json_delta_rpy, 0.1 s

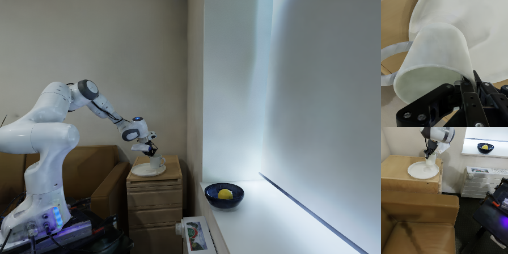R 713 232 311, 42 14 -90, -30 95 1, 8. Camera -199 -850 737, 78 61 -14, 61 -79 0

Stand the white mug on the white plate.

{"arm": {"position": {"x": -3.6, "y": 13.3, "z": 0.0}, "rotation": {"roll": 0.0, "pitch": -0.1, "yaw": 0.8}, "grip": 0.00}}
